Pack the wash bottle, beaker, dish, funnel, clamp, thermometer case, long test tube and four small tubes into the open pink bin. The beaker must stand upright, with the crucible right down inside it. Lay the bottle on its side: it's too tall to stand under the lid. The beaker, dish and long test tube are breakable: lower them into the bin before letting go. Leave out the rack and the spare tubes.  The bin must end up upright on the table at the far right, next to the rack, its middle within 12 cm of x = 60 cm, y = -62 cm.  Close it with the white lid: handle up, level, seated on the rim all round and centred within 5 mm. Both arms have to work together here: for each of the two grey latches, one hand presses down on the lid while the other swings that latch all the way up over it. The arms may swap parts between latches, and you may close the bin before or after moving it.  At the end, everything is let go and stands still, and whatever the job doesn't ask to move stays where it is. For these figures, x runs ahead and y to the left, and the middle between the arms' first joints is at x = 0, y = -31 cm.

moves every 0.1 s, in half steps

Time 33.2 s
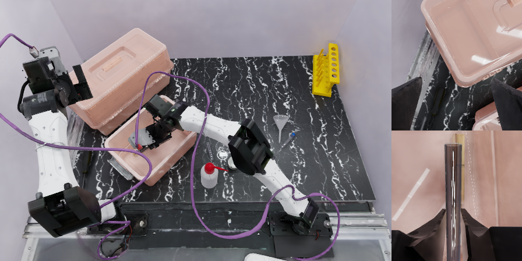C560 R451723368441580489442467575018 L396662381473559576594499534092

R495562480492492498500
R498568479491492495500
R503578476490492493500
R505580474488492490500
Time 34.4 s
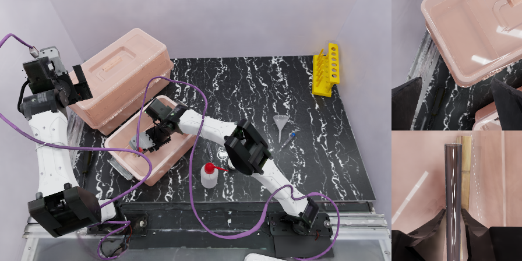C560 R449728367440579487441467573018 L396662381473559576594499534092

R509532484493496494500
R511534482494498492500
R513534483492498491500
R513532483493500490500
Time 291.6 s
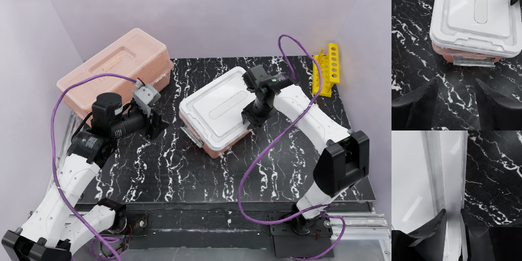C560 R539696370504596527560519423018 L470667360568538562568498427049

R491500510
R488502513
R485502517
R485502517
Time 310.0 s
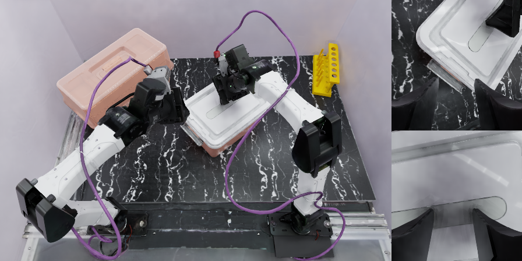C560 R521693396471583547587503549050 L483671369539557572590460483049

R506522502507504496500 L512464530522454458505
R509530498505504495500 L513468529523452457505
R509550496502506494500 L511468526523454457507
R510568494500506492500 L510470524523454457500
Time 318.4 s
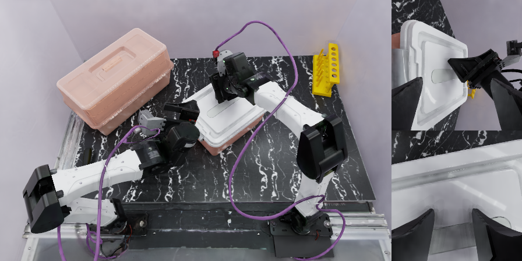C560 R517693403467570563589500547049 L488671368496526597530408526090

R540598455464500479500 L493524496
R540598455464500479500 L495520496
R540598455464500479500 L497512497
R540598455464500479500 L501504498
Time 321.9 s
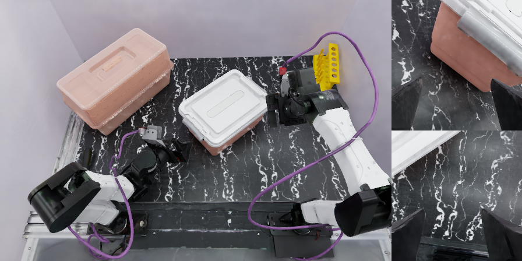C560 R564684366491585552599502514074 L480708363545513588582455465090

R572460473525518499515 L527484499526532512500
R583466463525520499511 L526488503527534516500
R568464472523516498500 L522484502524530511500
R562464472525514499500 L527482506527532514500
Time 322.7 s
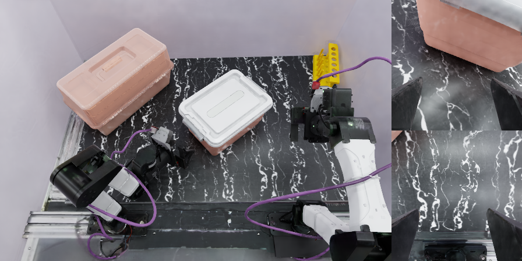C560 R580684353500582557600501498087 L483717363561519577579476444090

R511466512520500495500 L548468528534538514500
R511468513520500495500 L540462522529530506500
R513468514520502495500 L537462517527528506500
R513468514520502495500 L532466518526524505500
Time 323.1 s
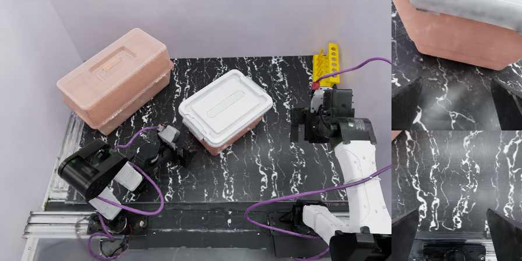C560 R580684353500582558600501499087 L486718365568519571574485434090

R512470516520502497500 L533468522525524507500
R510474515515502498500 L531476523523524507500
R506484514511502499500 L529478521521524508500
R501490511 L528482518519522507500
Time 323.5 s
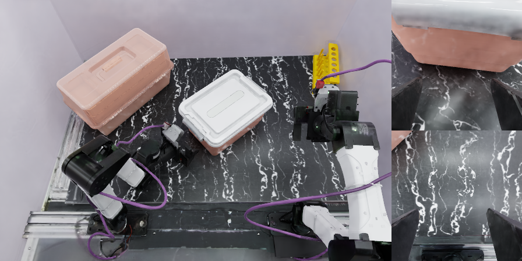C560 R582681354501578563600500498087 L489718367571519567569493428090

R500494508 L523480513515518504500
R499496504 L520478512514514502500
L516480509511512499500
L516476511511510497500
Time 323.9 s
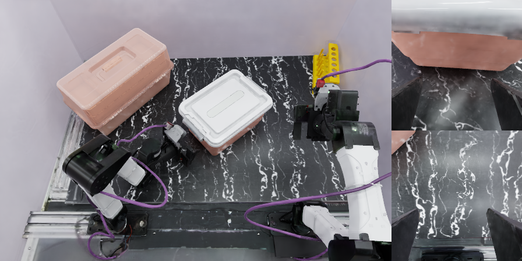C560 R582681355501577564600500498087 L489719367573520565567496426090

L516476511509510496500
L515474513510510494500
L514478510509508496500
L509486507507506498500
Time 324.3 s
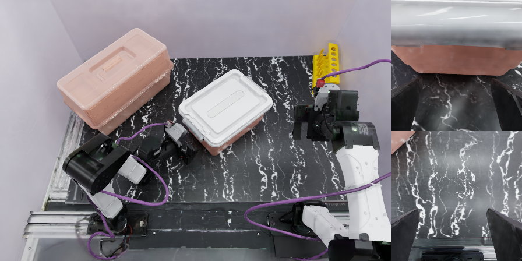C560 R582681355501577564600500498087 L491717368575518564565497424090

L506490502505504497500
L504490501
L501490502
L501492504
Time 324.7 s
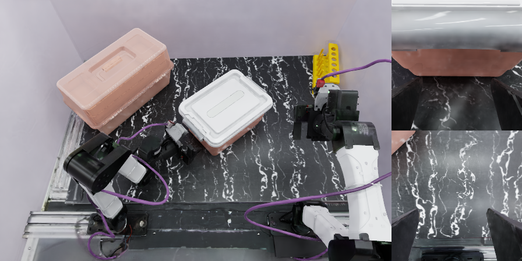C560 R582681355501577564600500498087 L491716368577516562563498423090

L499494504
L499496502
hold
hold
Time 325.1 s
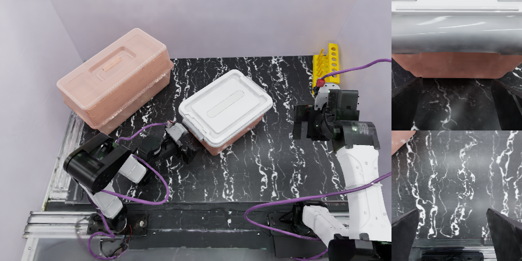C560 R582680355501577564600500498087 L491716368577515563563498423090

hold
L507500506
L513500514497498503500
L519500520496498505500
L524508519492498506500
L526520518491498508500
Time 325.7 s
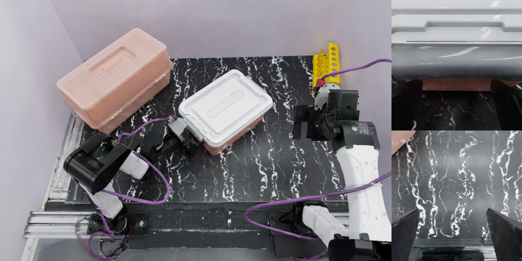C560 R582680355501577564600500498087 L494712372577513563564499423090

L531526517492498506500
L540524526495498505500
L549518533498498501500
L557510539
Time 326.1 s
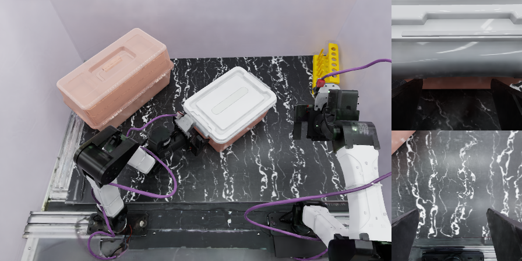C560 R582681355501577564600500498087 L500715377576515563564499423090

L563506543
L569502549498496499500
L573504550496494501500
L575506552496494501500
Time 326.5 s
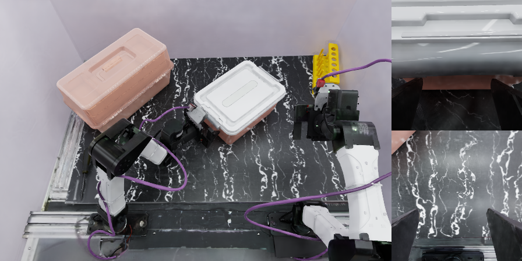C560 R582681355501577564600500498087 L510714385576513563564500423090

L573508552493494502500
L571510549493494502500
L569512549493494502500
L568514546493494502500
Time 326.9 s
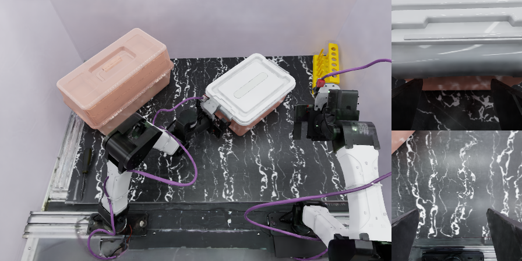C560 R582681355501577564600500498087 L521714395575513565565501424090

L567514544491494502500
L565514543491496504500
L563514541491496504500
L560516538491496504500
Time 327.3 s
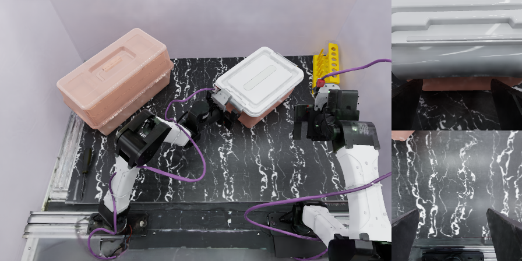C560 R582681355501577564600500498087 L530713403575512565566501425090

L557518533491496504500
L553520527491496504500
L547520524491496504500
L536520512491496504500
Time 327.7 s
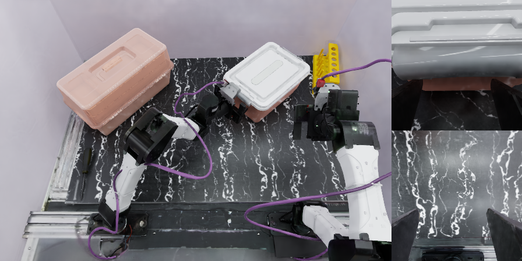C560 R582681355501577564600500498087 L538714410574513566567501425090

L531520509491496504500
L527518506491498502500
L527518506493498502500
L523518500493498502500
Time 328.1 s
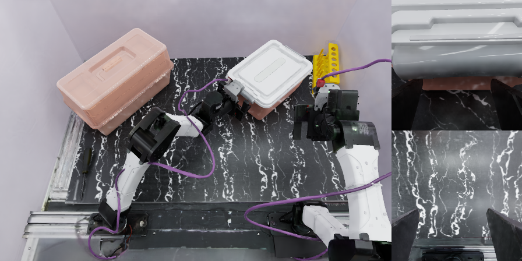C560 R582681355501577564600500498087 L540714413574513566567500426090

L521516498493498502500
L523516498493498502500
L525514501493498502500
L527516501493498502500
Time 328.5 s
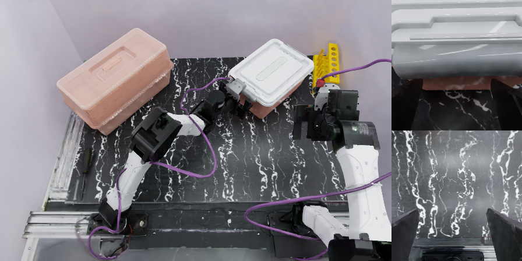C560 R582681355501577564600500498087 L542714414573513567567500426090

L521514498493498502500
L518516495493498502500
L513516491493498502500
L512516489493498502500
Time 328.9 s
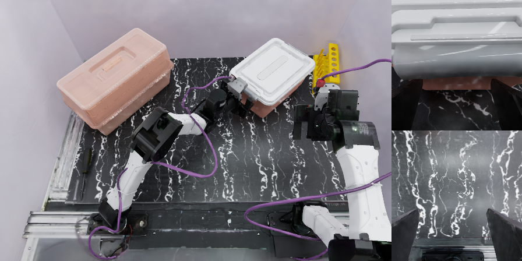C560 R582681355501577564600500498087 L543714415573514567567500426090

L512516489493498502500
L512516489493498502500
L511516491494500500500
L509512492
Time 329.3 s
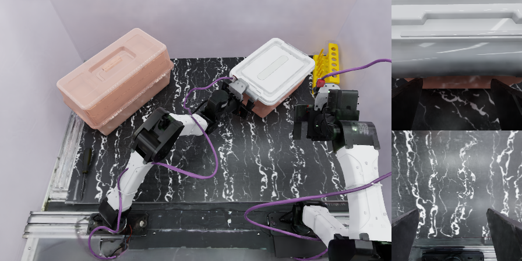C560 R582681355501577564600500498087 L545715414573515567568499427090

L504508495
hold
L498498501
L498498501
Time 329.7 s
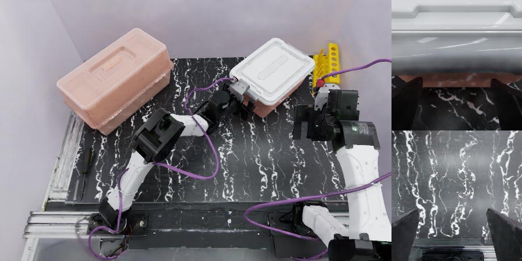C560 R582681355501577564600500498087 L545716413573516567568498426090

L498498501
L498498501
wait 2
L478498481499500504500
L458498463496500505500
L439492443496500507500
L433458437499500504500
L452428457505500497500
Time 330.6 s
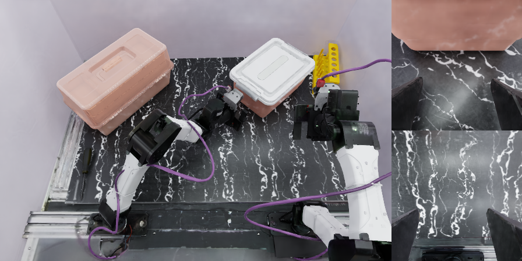C560 R582681355501577564600500498087 L536723404571527565568498427090

L446398456507500496500
L434394446504500501500
L418390431496500507500
L414376430495500509500
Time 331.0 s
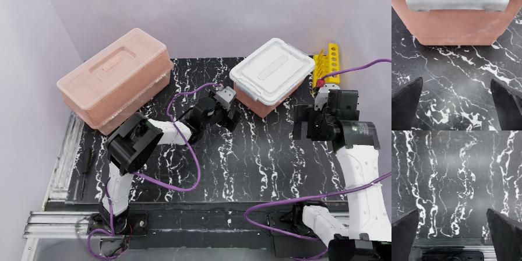C560 R582681355501577564600500498087 L528708396571527565568498427090

L421384440495500511500
L423414443490500514500
L443472461489500516500
L458518473487500517500
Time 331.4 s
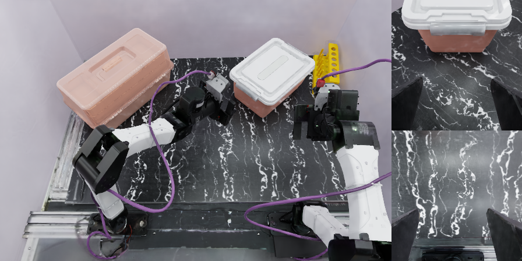C560 R582681355501577564600500498087 L521688389571526566568498427090

L471542485489500516500
L476542489490500512500
L479528494495502509500
L483522495498502506500
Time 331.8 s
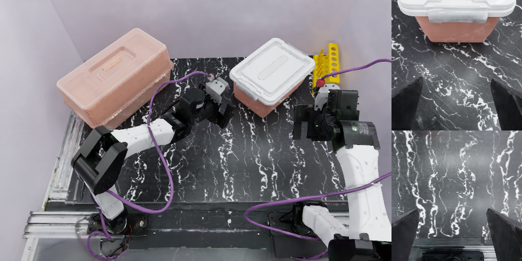C560 R582681355501577564600500498087 L519692388570532564569498427090

L486514498
L492502498
L501490498
L501488498
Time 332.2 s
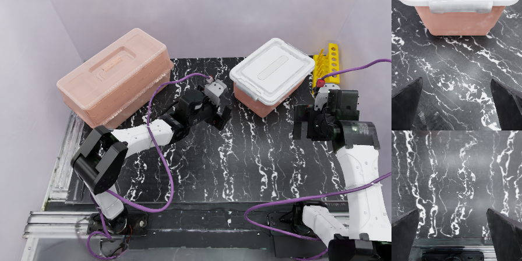C560 R582681355501577564600500498087 L518695388569534564568499427090

L501488498
L500488500
L502490501
L501492502
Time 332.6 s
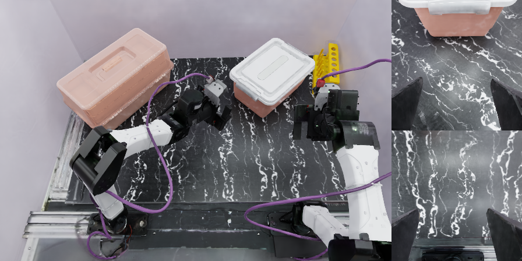C560 R582681355501577564600500498087 L518694387570533563568499426090

L501496502
L501496502
L501496502
L501496502
L501496502
L501496502
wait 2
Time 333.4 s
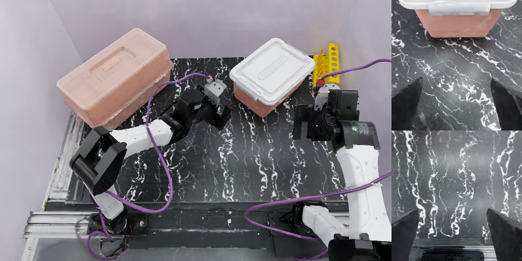C560 R582681355501577564600500498087 L518694388570533564568499426090

hold
hold
hold
hold
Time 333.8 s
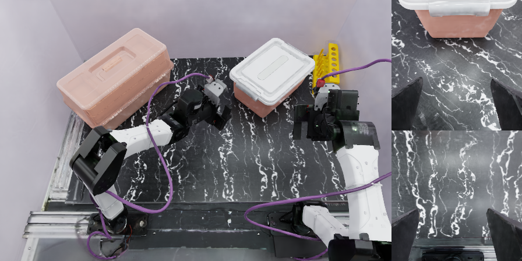C560 R582681355501577564600500498087 L518693388570533564568499426090

hold
hold
hold
hold
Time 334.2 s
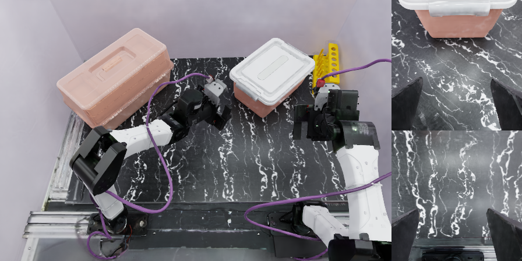C560 R582681355501577564600500498087 L518693388570533564568499426090

hold
hold
hold
hold
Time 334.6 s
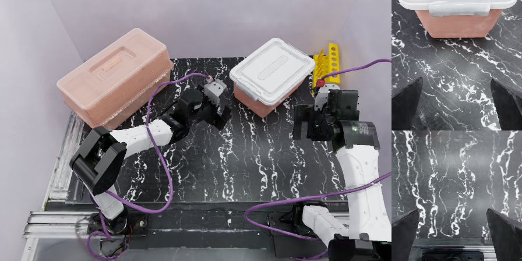C560 R582681355501577564600500498087 L518693388570533564568499426090

done
